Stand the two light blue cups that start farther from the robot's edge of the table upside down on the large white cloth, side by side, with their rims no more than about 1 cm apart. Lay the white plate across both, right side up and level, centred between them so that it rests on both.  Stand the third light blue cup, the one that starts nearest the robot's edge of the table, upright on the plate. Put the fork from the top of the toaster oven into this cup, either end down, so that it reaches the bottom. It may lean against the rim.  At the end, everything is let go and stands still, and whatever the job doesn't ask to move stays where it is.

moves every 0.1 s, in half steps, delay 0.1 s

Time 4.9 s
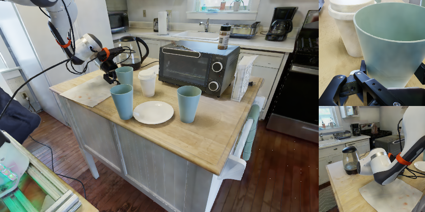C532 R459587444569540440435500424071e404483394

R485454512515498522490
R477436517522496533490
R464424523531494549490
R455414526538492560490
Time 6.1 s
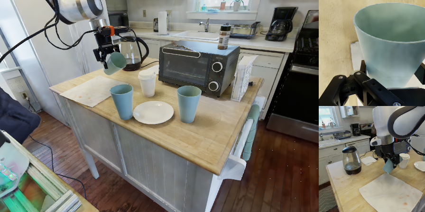C532 R437572461512599489443498418071e412452363

R471582528541490557490
R482588527536490549490
R485584529527492537490
R489578532520492526490
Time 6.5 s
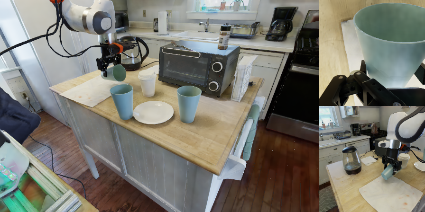C532 R434583461485599508446499416071e421454360

R490564533513494517490
R490554533509494512490
R493542531506496508490
R498536529506496506490
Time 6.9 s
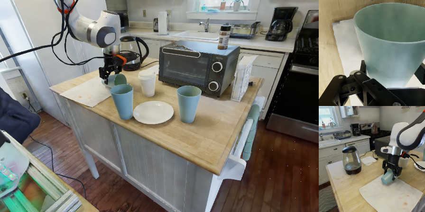C532 R432592462478597513447499415072e427459361

R503526529505496504490
R503524529505496504490
R503524529505496504516
R503524529505496504516
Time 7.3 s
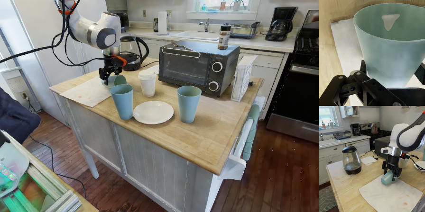C532 R432593462478597513447499415072e428460361

R503522529499496496516
R503518527492494487511
R505510523479496465500
R505502521468498448500
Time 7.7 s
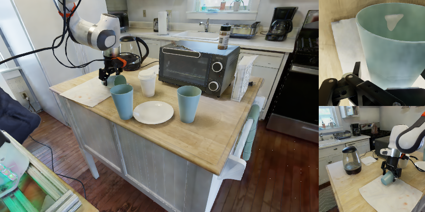C532 R432595463481597512448500415087e426461364

R505492515453500428500
R509480512446502413500
R517474512444502406500
R522472514447504405500
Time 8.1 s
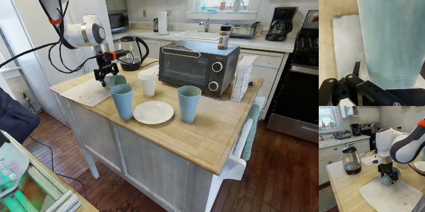C532 R430597463515598489450498413087e412462375

R527484520454504414500
R530496523459504424500
R532506524472506448500
R530508523484506469500
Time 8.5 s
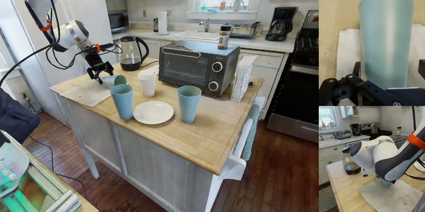C532 R429593462552579469451499413087e398468386

R529504521493506483500
R528496516496506488500
R521490512497504490500
R515490512497504490500
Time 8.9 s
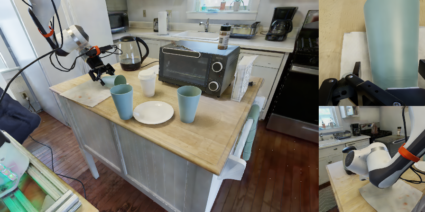C532 R432595463558574465450499414087e395474390

R507494511498502493500
R503498510
R501502504
hold
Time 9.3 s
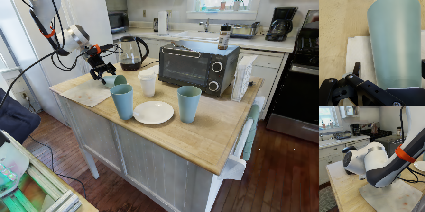C532 R433594465560572464449500414087e395476391

hold
hold
hold
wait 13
R499498497499500502460
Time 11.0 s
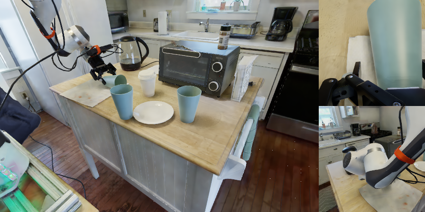C532 R433594465560571464449500414087e394476392

R499498497499500502460
R499498497499500502460
R499500497499500502460
R499500497499500502460
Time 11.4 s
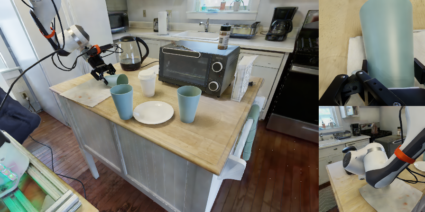C532 R433594465560571464449500414067e394476392

R499500497499500502460
R498484499504500506460
R498470499507500511490
R494444500516500527490
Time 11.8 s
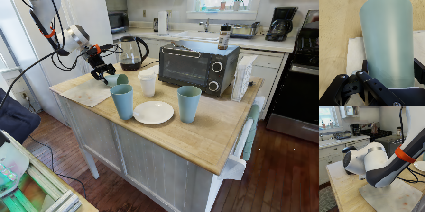C532 R434593465560572464448500414067e395474391

R488424498522500540490
R482404491533498556490
R478392486540498565490
R467390473545498571490
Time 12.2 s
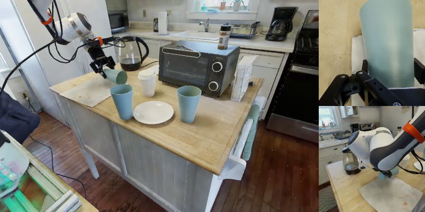C532 R432583466543586473448500415067e400464381

R458392464547496572490
R445406457545496569490
R435416456545496565490
R427434455544496562490
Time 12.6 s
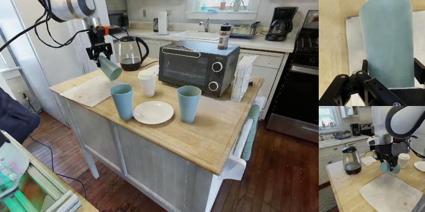C532 R426568463506600495448499415067e403449362

R424446456542498560490
R424464458544498556490
R424476462544498556490
R423496466544498556490
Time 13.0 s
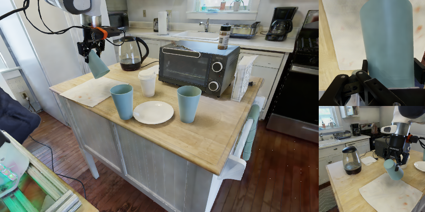C532 R414560457471594516448498414067e399441348

R423510472546500557490
R428530481542498555490
R431540490538498554490
R447548505531496543490
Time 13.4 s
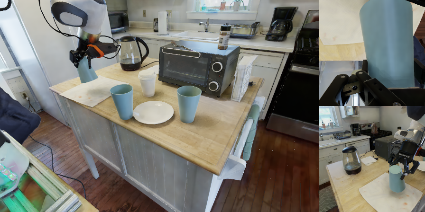C532 R402563450446577534447501415067e397440345

R459554519526496535490
R472550530519498524490
R481546536513498517490
R491532537510498512490
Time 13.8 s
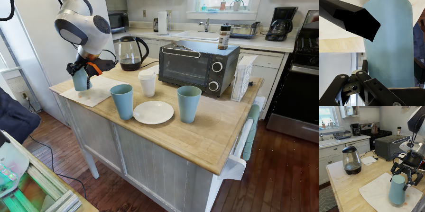C532 R396572448435564541448501415067e403442349

R499522538508500507490
R505510540509500505490
R507504539508500503490
R508500537508502503490
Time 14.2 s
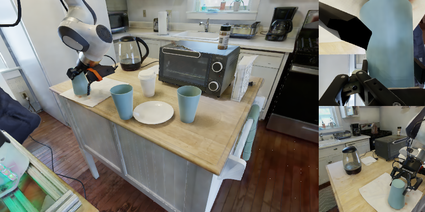C532 R394576448433562541449501414067e407445352

R508498537508502503490
R507498534506502502490
R507498534506502502490
R506500530
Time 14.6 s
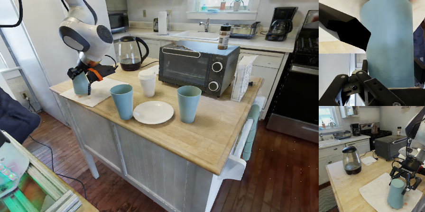C532 R394576449433561542449501414067e407445353

R503502520
R500504511
R499502504
hold
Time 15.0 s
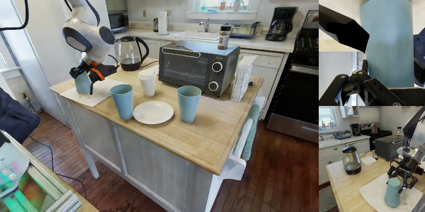C532 R395576452432560543448502415067e409446354

hold
R499496497
R499496497
R499496497
R499496497
R499496497
R499496497
R499496497
R499498497
R499498496
R499498496
R499500496
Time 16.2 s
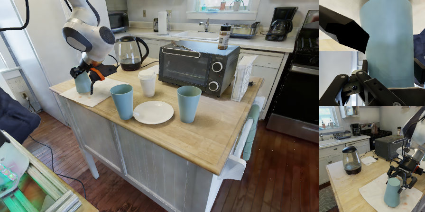C532 R395576453432560543448503415067e409446354

R498500495
R498502495
R499502496
hold
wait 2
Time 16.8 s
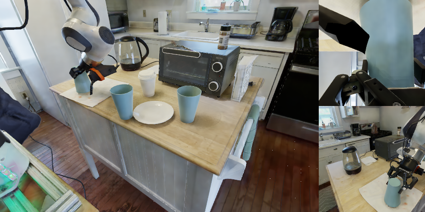C532 R395576452432560543448503415067e409446354

hold
R501504504498500499490
R499508508494500500490
R499512510494500500490
R497518514492498499490
R500520513494498500490
R502522511
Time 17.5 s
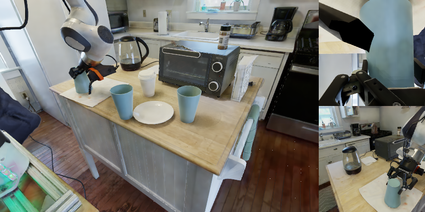C532 R394577452433561542447501415067e409446354

R504520512
R507520511
R507518511499496502520
R504514512499496502520
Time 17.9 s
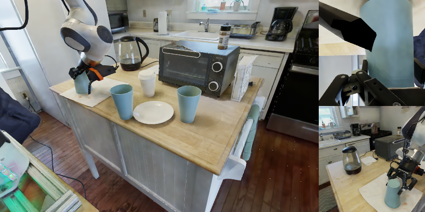C532 R394578453434562542447500415067e409446355

R505514510499496502520
R505512510499496502514
R516502504499496502506
R527492497
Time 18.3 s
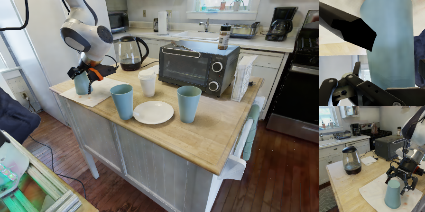C532 R394578453434562542447500415087e409446355

R542474483497498503500
R551454469496500505500
R555432447489510513500
R555420428484520520500
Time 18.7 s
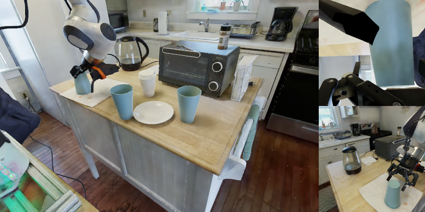C532 R400575451434562542445499416087e408445352

R551412399472534530500
R546408378466544537500
R545410363459550543500
R545412355458554547500
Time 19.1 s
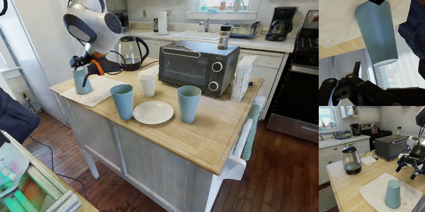C532 R409563440434558548432480430087e401440342

R551420352457556548500
R557428353457556550500
R565440353456556552500
R571450355455554554500
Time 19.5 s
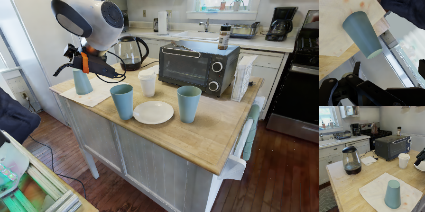C532 R419551420436553556423450460087e390437329

R580462361456554557500
R586472365458554557500
R595486370459554560500
R600498374459552562500
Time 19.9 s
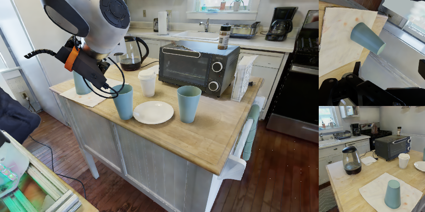C532 R432546400441550564433425497087e386436323

R610510382460550564500
R621520388462548565500
R631534396463546568500
R636546398464546570500
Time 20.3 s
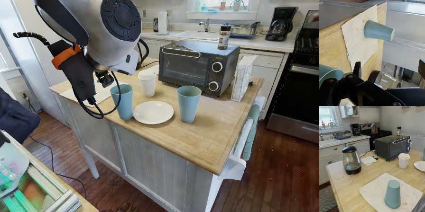C532 R448546383449547572461413529087e393437322

R640558406463546574500
R643566409465544575500
R646574418467542575500
R648580423469542576500
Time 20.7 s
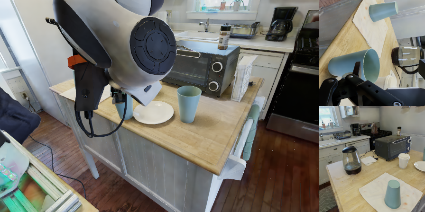C532 R467552371456545578501414550087e410440322

R652584437468542578500
R657586448470544578500
R660586464472544577500
R663588473474544578500
